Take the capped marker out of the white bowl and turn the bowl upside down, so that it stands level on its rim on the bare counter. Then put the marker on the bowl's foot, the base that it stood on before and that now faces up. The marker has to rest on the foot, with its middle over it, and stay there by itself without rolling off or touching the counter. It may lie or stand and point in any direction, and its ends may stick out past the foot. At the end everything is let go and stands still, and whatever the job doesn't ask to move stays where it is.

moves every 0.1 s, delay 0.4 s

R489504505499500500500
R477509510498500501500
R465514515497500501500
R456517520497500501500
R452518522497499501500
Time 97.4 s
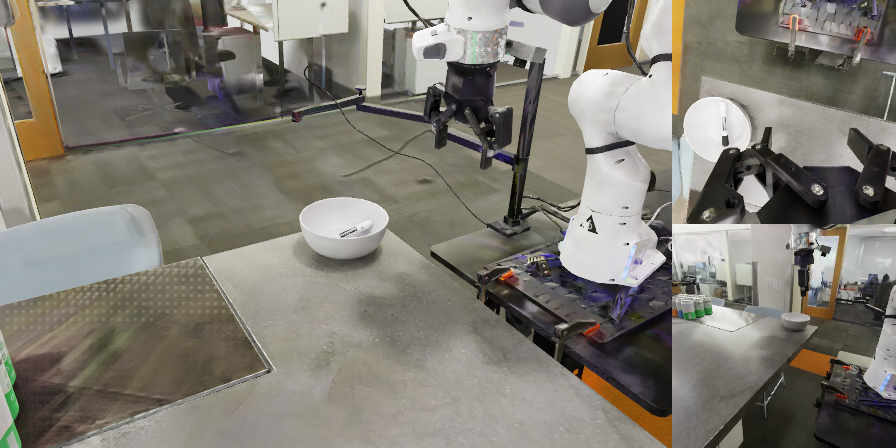C528 R550583469504599514567508426088e650492518

R461512517
R460511516499499501500
R458512515498499501500
R453514517498499501500
R461511515
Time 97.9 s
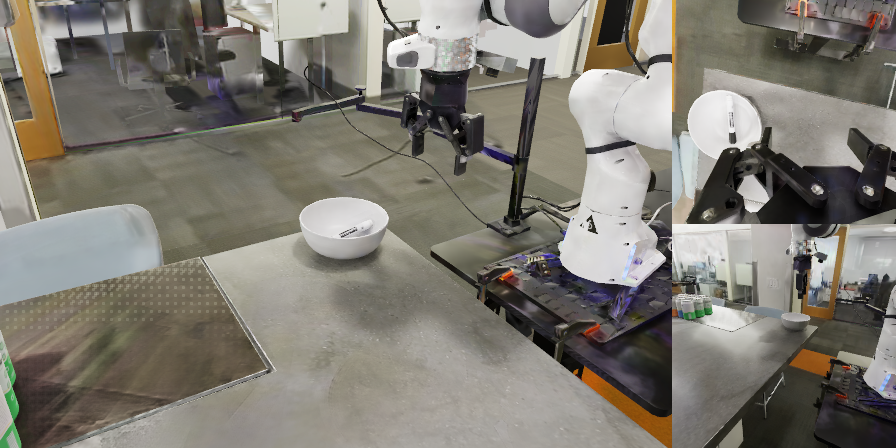C528 R540589474503600509566505425088e644491516

R461514515498499501500
R460517514497499501500
R456520515496499501500
R466515511496499500500
R466518510496499500500
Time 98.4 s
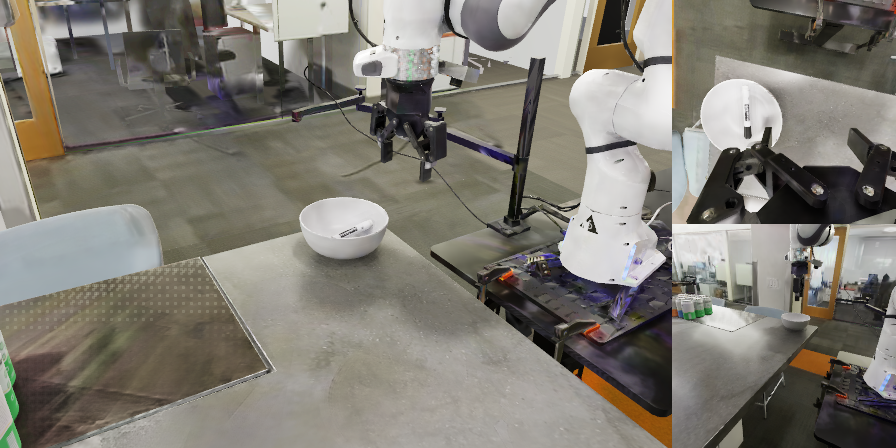C528 R528594480502600507565504424088e635490512

R468519508497499500500
R468519507497499501500
R474514506497499501500
R478514505497500500500
R481512504
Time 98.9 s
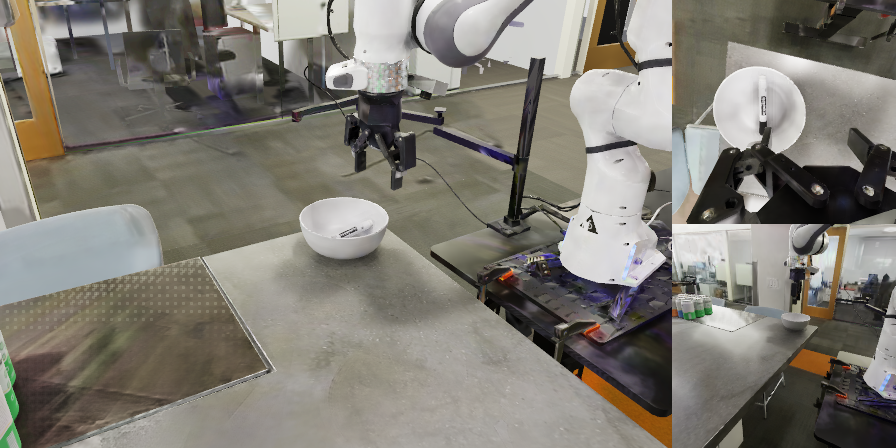C528 R517601485501600505566503425088e625490508

R482511503
R484510503
R485509503497499501500
R486508502497499501500
R487507503497499501500
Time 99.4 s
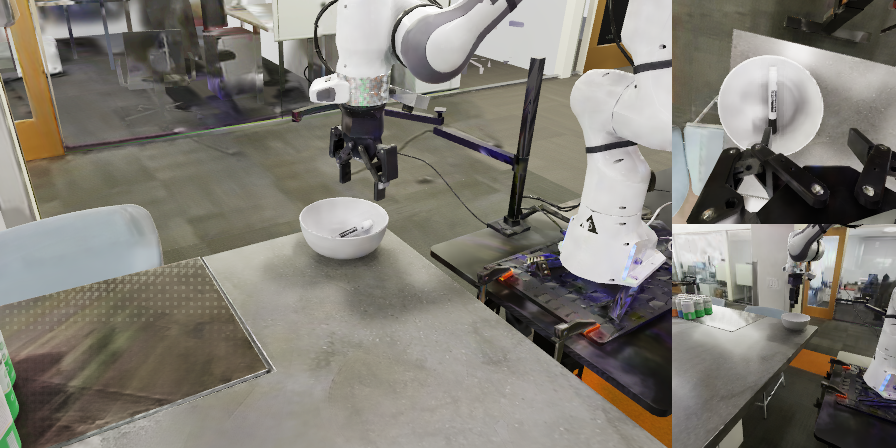C528 R510608487501600503565502424088e617491505

R487506503
R488505502
R489503501
R491501501
R492500500
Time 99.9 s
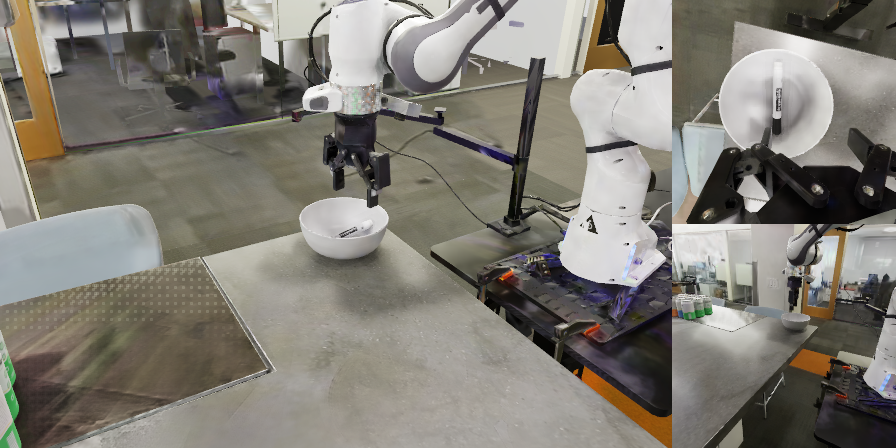C528 R507611488501600502566501425088e613492504

R493499500
R493499500
R493499500
R494499501
R496500501
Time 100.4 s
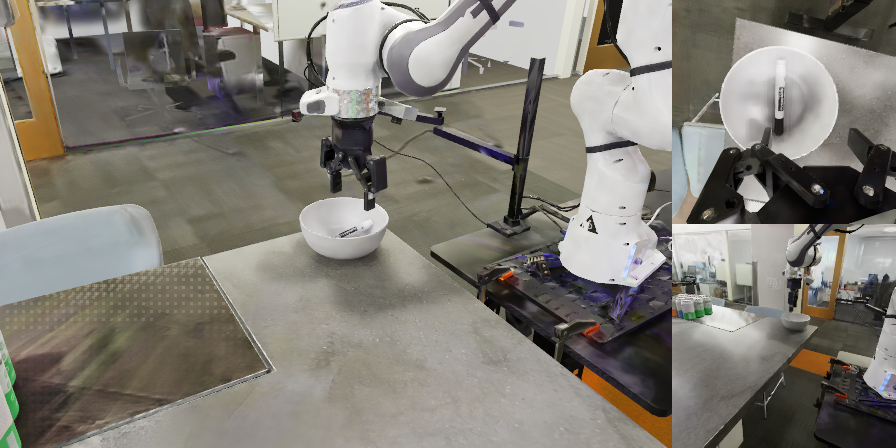C528 R507612488501600502566501425088e612492503

R498500500
hold
hold
hold
hold
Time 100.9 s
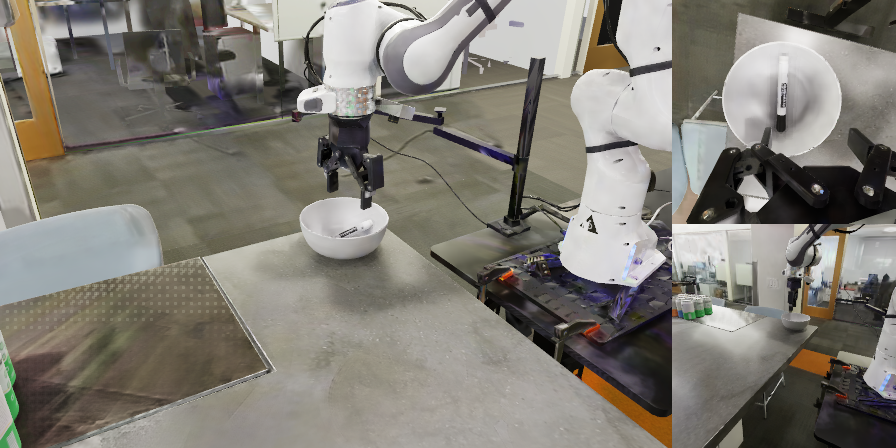C528 R505612489500600500566500425088e611493503

R499503511500501500475
R498507522500503500475
R498520529500503500460
R498532530500503500468
R500533523500502500478
R502539513500501500485
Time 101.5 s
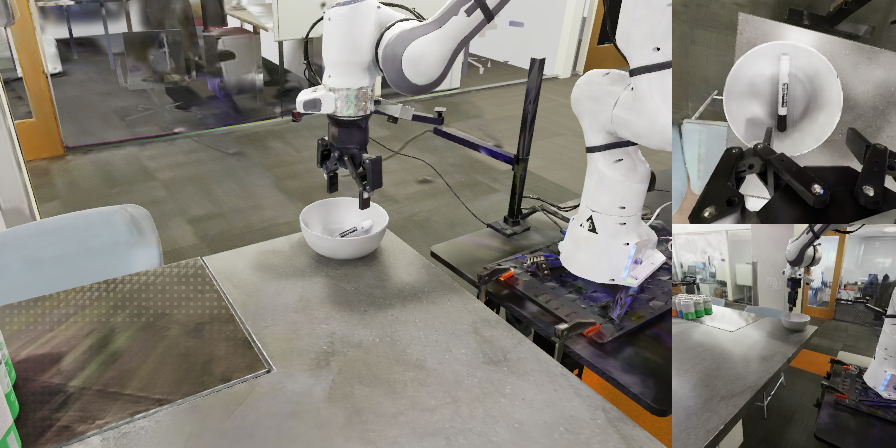C528 R504612490500600500566500425079e610493503

R503541504500501500495
R504538500500500500495
R504535499
R504526498
R503518498
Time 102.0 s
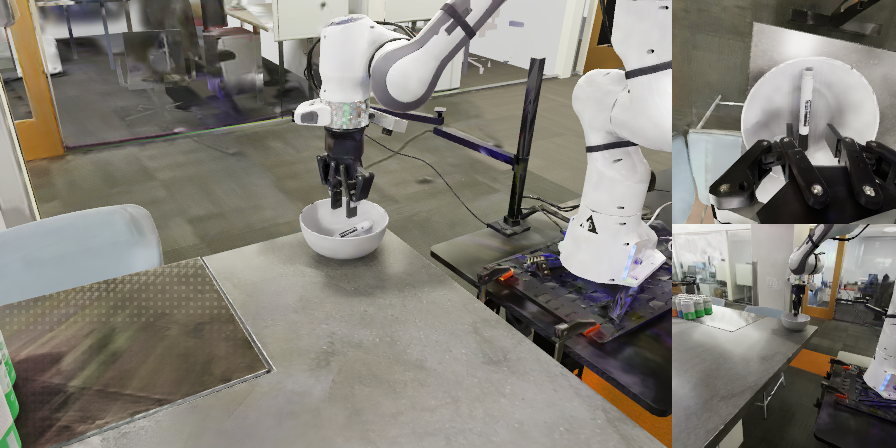C528 R503622498500600500563500423041e605495502

R503511497
R504506497
R504503497
R504502497
R504501498
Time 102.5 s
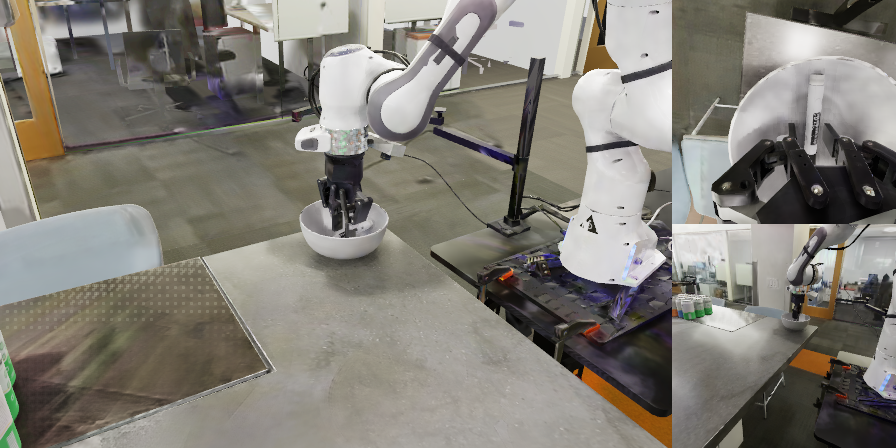C528 R503633499500600501563500422037e598498500

R504501498
R504501498
R504501498
R504501498500500500462
R504501499500500500462
R503500499500500500466
R502499500500500500476
R501498500500500500484
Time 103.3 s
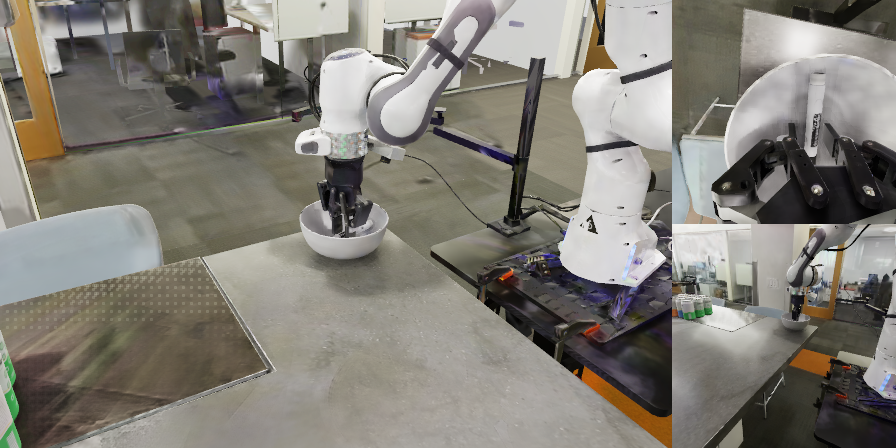C528 R503635499500600500563500423034e598498499

R501498500500500500484
R501498500500500500484
R501498500
R501498500
R501498500
R501498500
R501487500
R501476500
R502459501
R503445502
R504442503
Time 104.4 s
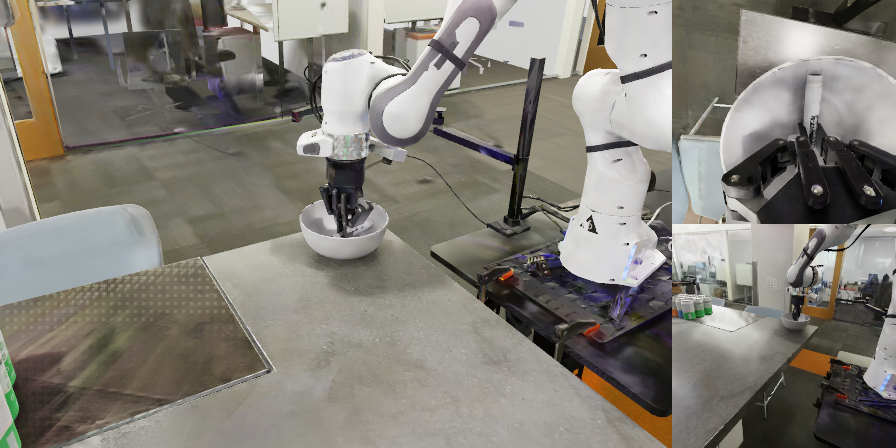C528 R503635498500600500563500423015e599498500

R503444504
R502463505502502498490
R502481506502502498490
R501495506503502497490
R500501506503502497490
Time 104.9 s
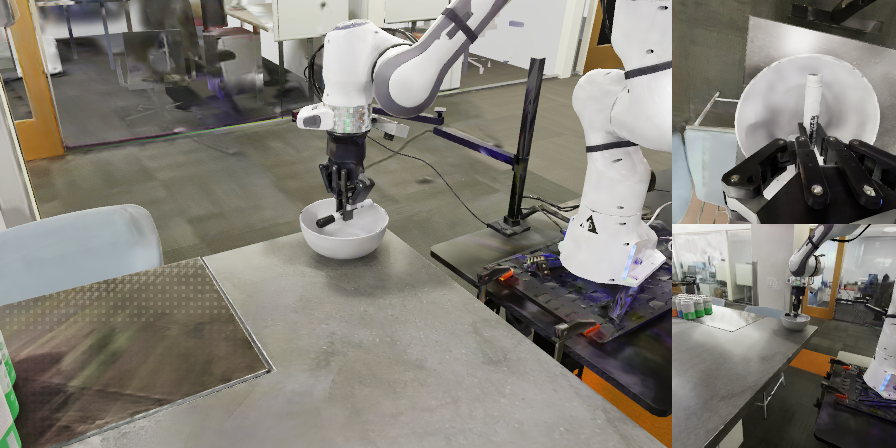C528 R503618497498600498564500424015e607494503

R500503506503502497490
R499502506503501497490
R498502505503501498490
R496501503
R496501500
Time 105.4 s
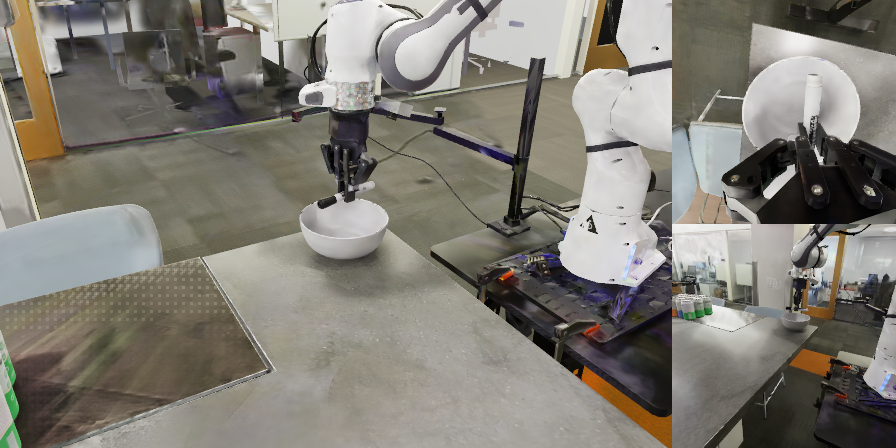C528 R504613497498600498564499423015e612492505

R497501498
R498501498
hold
hold
hold
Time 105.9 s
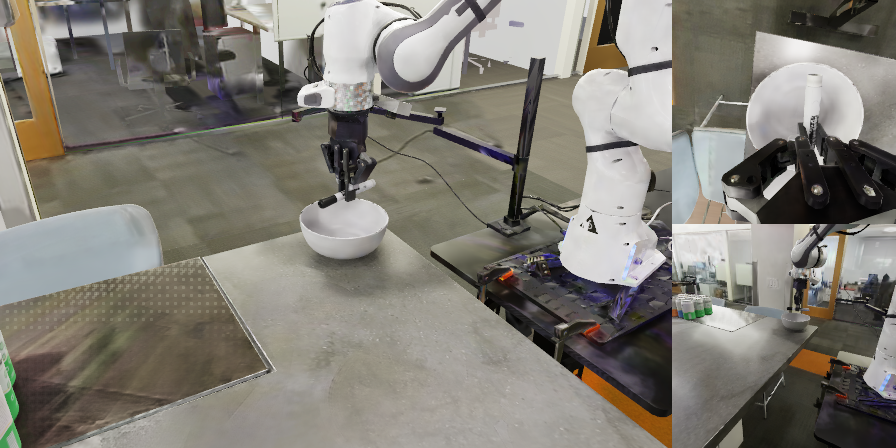C528 R504613499500600500563500422015e611493505

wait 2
R505499488
R510498476
R516498464
R520497455
R524497454
R526496455
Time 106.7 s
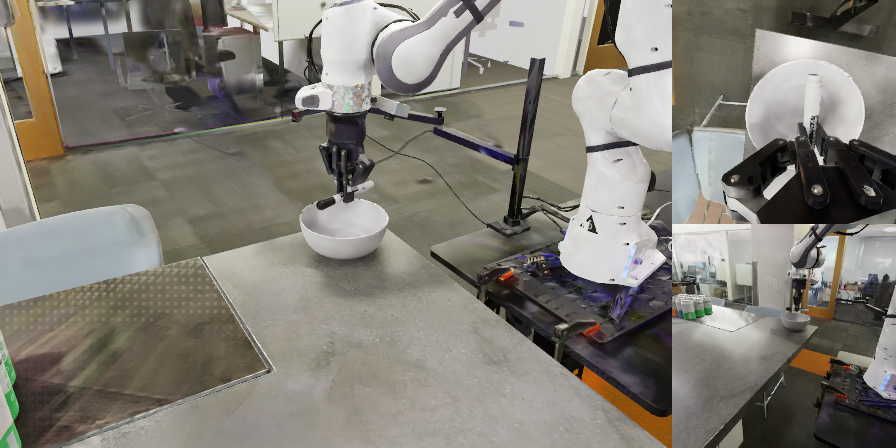C528 R504614498500600501563500422015e610493504

R527495457
R527495458
R527495458
R527495457
R526495458
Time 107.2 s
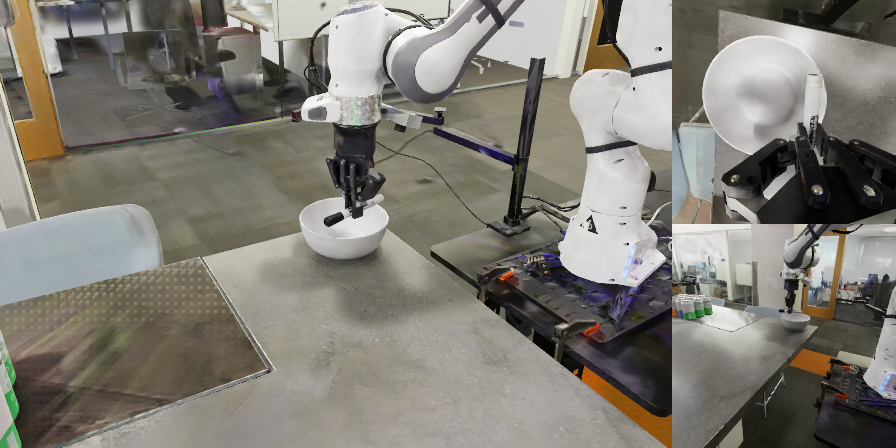C528 R508614481501600501563501423015e612493502

R526496458
R526496458
R526496459
R526496459
R526496459
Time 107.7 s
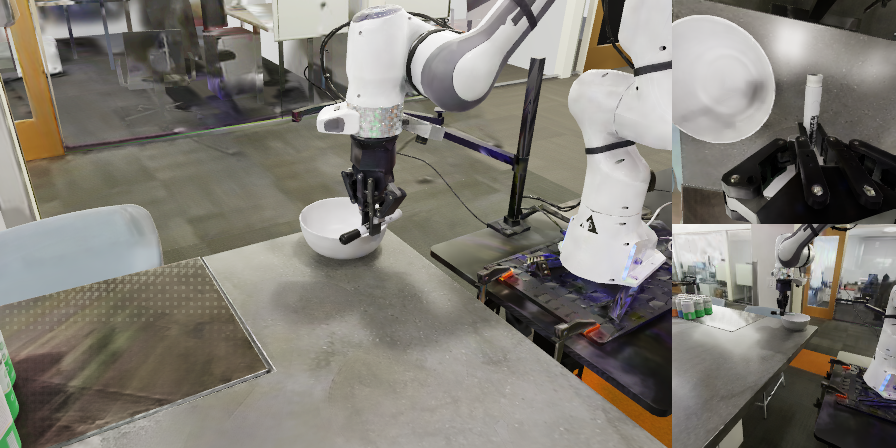C528 R515613464500600501563500423015e615492500

R525496459
R524495459
R522495458
R520495458
R520496457
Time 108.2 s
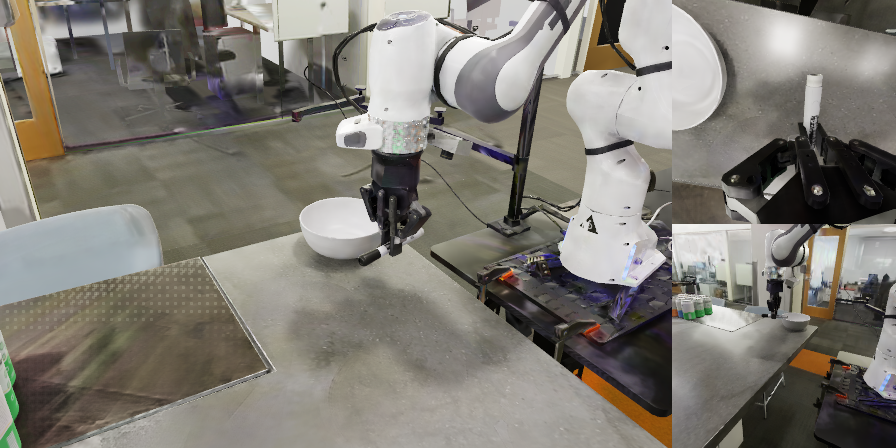C528 R523613447500600501563500423015e616492498

R519498456
R518501456
R516510457
R515519458
R513524461
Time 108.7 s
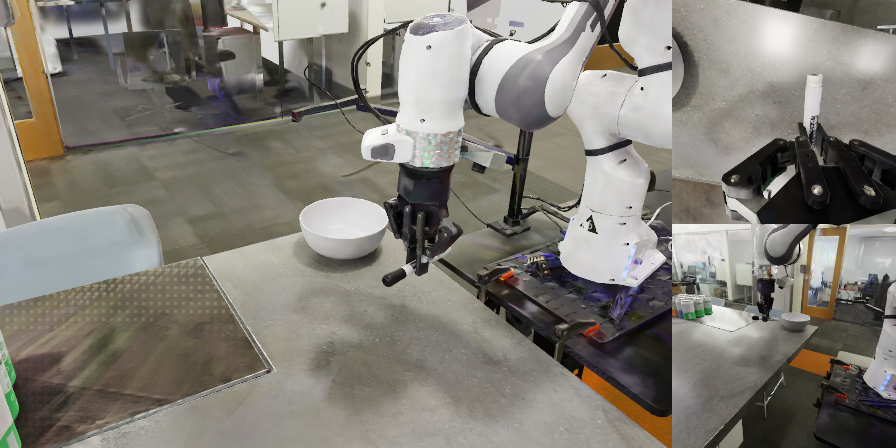C528 R531611431499600500563501423015e617492495

R508534468
R503541474
R500540481
R498539487
R497534491
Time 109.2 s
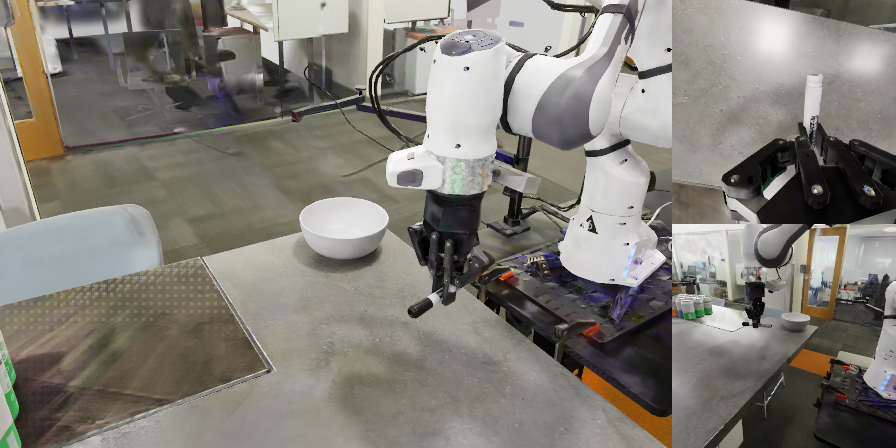C528 R538614417501600501563501423015e615494490

R497529492
R497521493
R498517494
R498515494
R498513495
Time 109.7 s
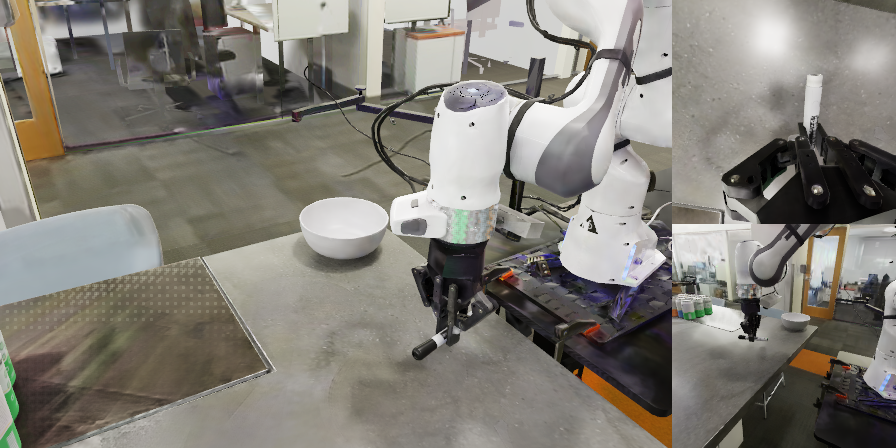C528 R540628412501600502563501423015e609497483

R499513495
R499511495
R499511495
R499511496
R499510496
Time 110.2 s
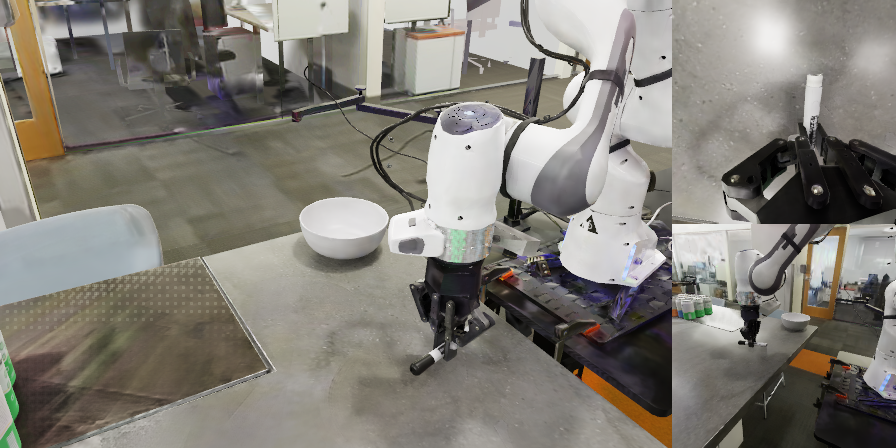C528 R539634412501600502563501423015e606499480

R499509496
R499507496
R499505496
R499504496
R499503496
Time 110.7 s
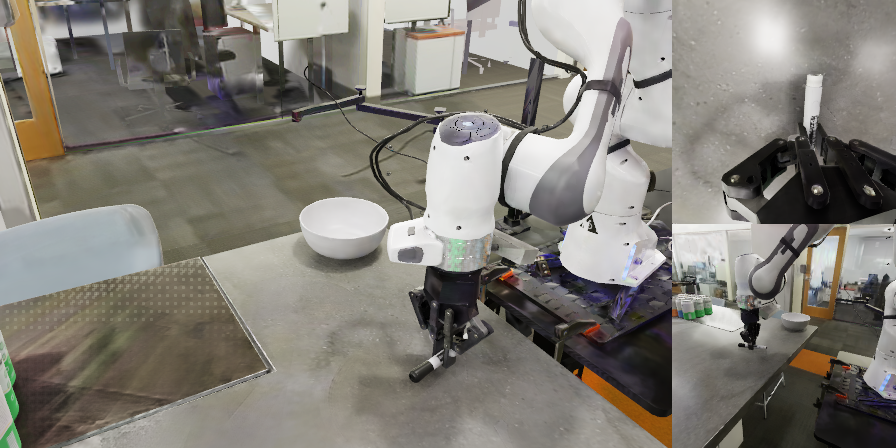C528 R539637412501600502563501423015e605500479

R500503497
R501502499
R502502501499500500520
R501501502500500500520
R501500503500500500520
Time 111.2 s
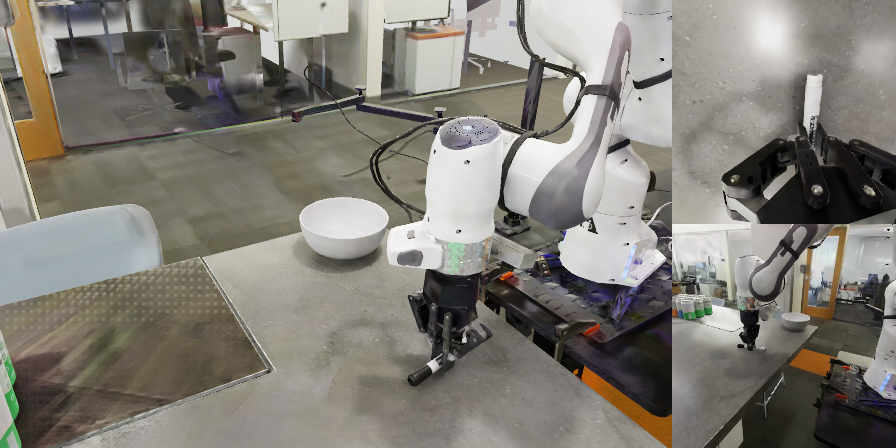C528 R539637411500600501563501422015e604501478

R500499502500500500512
hold
hold
hold
hold
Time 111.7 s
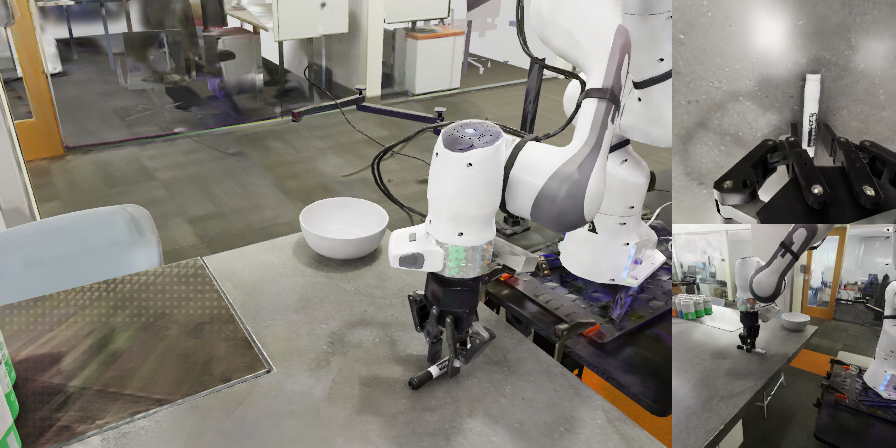C528 R539638411500600501563500422034e604501478

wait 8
R501487501502501501500
R501476501504501502500
R501456503507503504500
R502439504510504506500
R496437518512505507506
R490441533513506507506
R486463545511505506500
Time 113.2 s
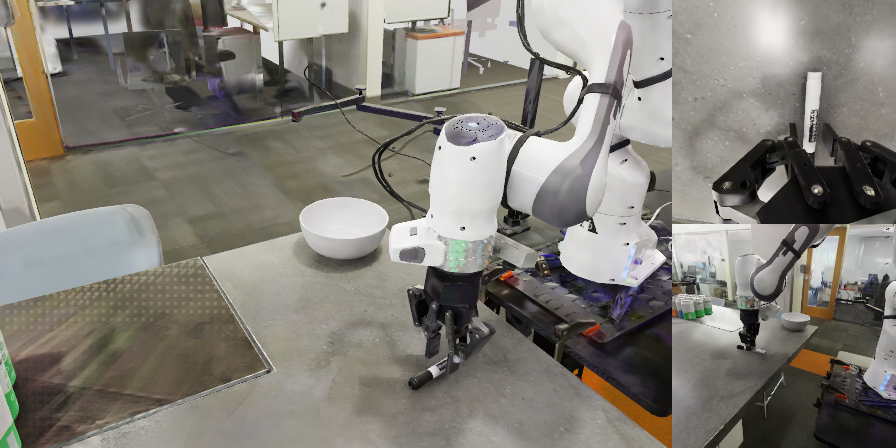C528 R538635411498600502563503422036e606499480

R484482550509504504500
R485497551507504502500
R487504551506503501500
R487504550505503501500
R487503548505502502500
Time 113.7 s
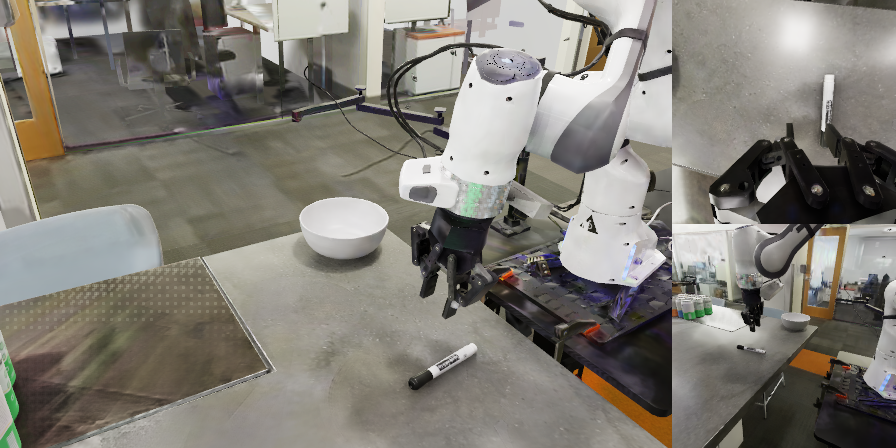C528 R535615419488598514559518421042e614494487

R487501547504502502500
R486501546503501503500
R485501545503501503500
R485501545503501503500
R485501545503501503500
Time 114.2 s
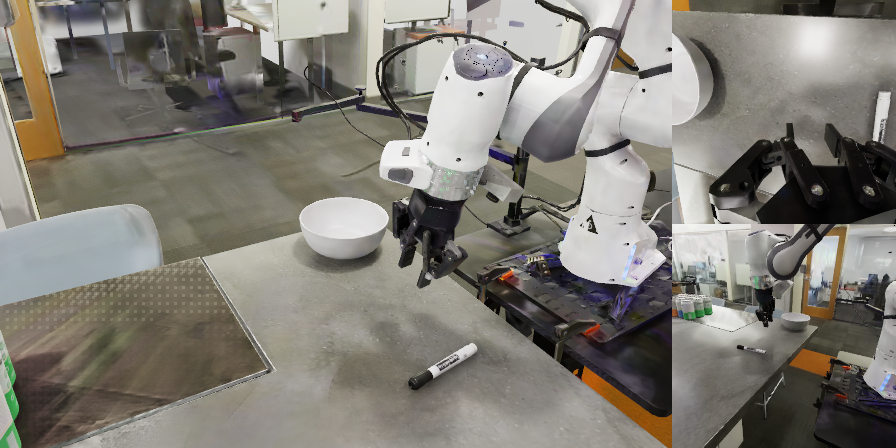C528 R528616440486596523554527421042e616493493

R485501542502500503500
R485501541502500502500
R486501537502500502500
R487501533
R491500521501499501500
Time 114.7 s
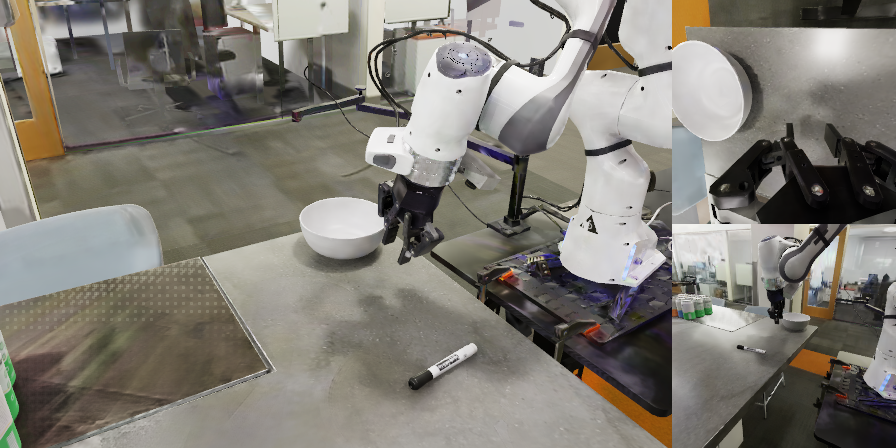C528 R523617456483594528552533421042e617492497

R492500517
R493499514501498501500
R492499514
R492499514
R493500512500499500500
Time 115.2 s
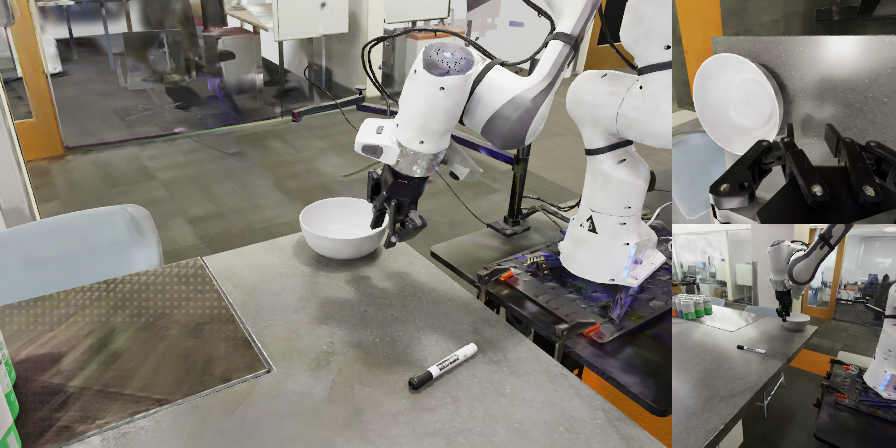C528 R519617469481593531549537421042e618491500

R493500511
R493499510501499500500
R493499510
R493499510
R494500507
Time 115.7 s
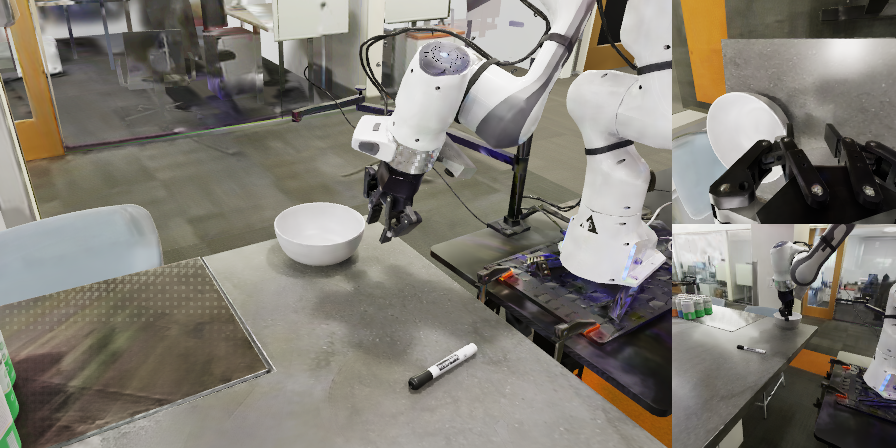C528 R518617474480592533548538421042e618491500

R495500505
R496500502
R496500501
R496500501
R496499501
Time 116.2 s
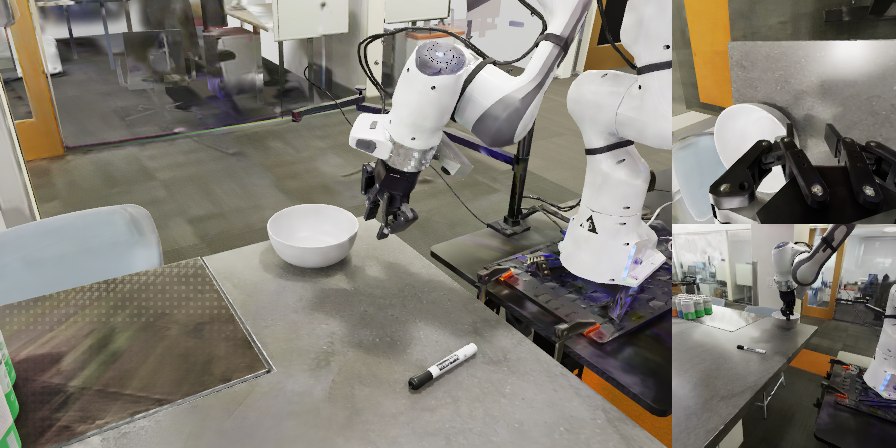C528 R517617477480592534548539421042e618491501

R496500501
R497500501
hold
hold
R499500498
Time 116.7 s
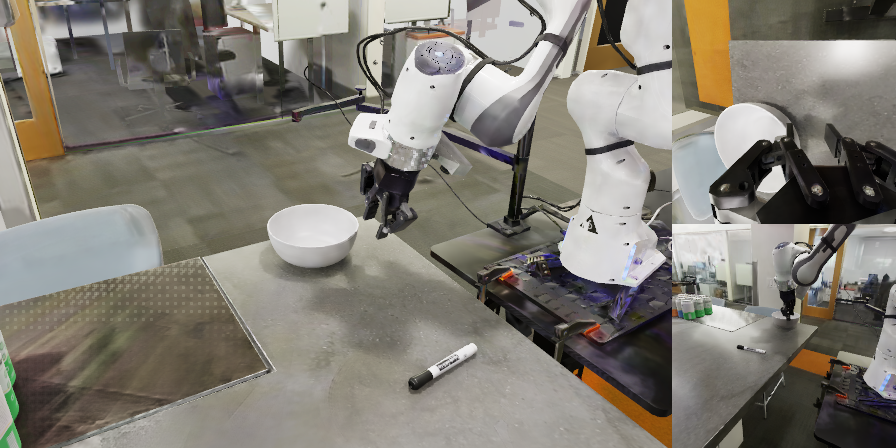C528 R516617478480592534549539422042e618491501

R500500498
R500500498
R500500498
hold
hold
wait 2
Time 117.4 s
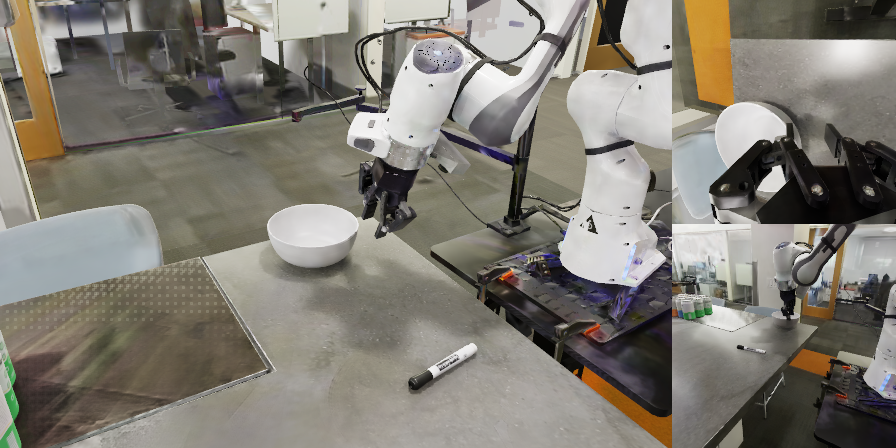C528 R516617478480592533549539422042e618491501

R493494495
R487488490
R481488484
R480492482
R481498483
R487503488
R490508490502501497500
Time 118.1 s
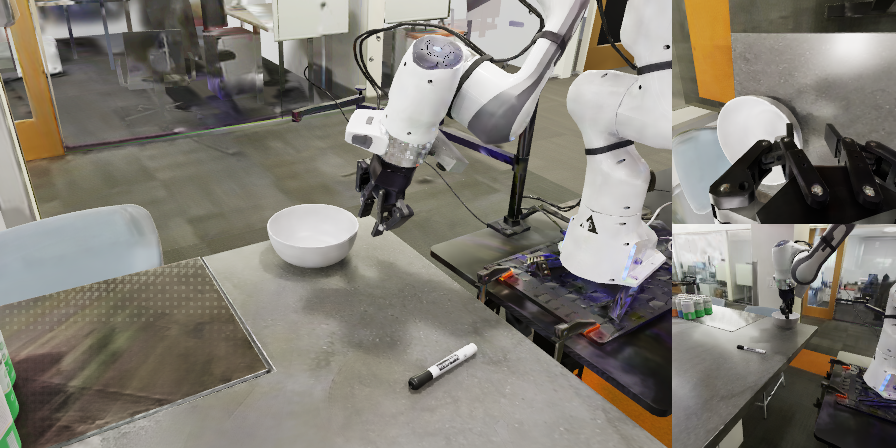C528 R513615476478592532549539422042e617491501

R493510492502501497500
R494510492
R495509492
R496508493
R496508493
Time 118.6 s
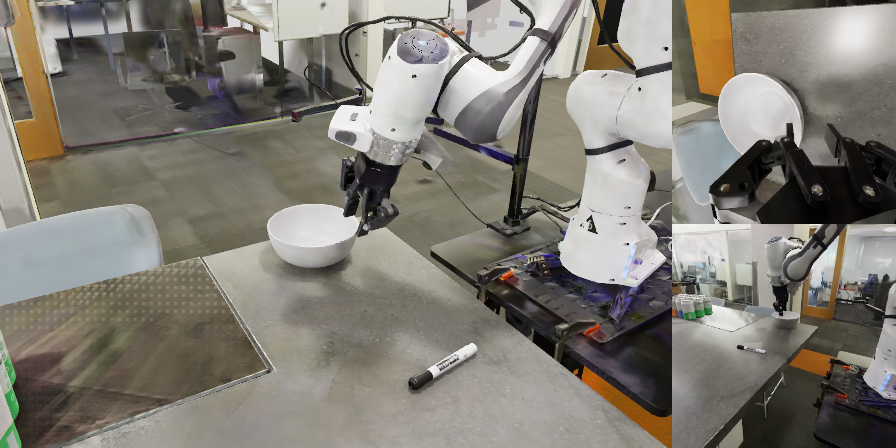C528 R507613471477592532549540422042e613492498

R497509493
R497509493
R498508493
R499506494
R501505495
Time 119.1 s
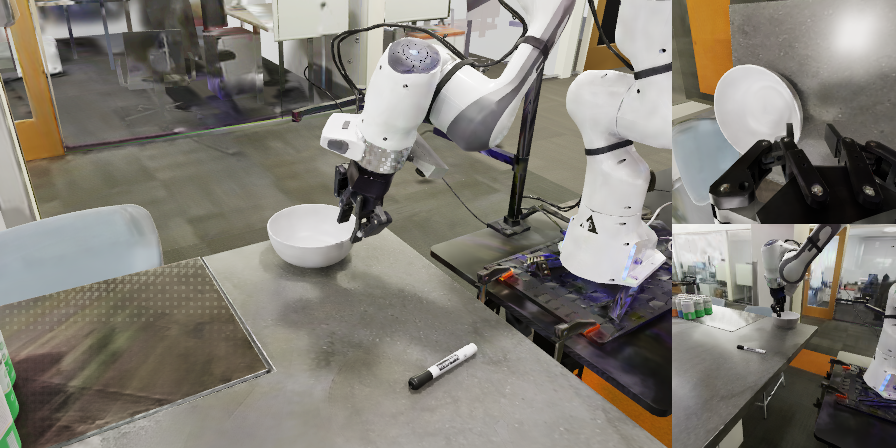C528 R505615470478592533549540423042e610494495

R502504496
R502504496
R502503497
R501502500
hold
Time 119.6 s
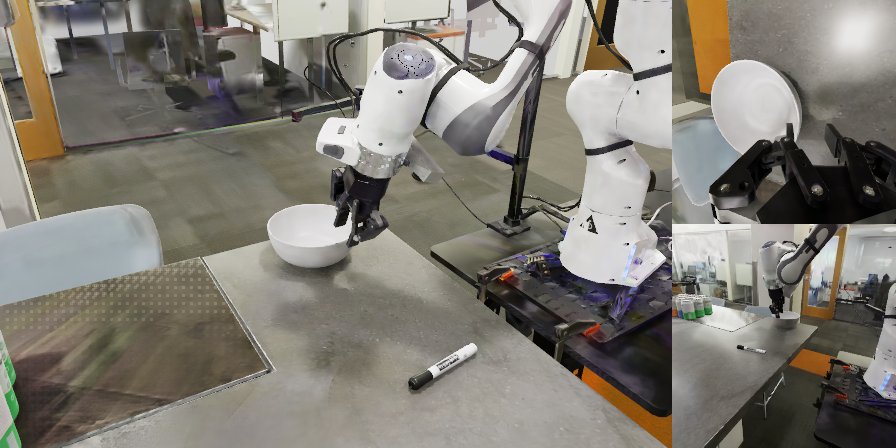C528 R503616469478592533549540423042e608495494

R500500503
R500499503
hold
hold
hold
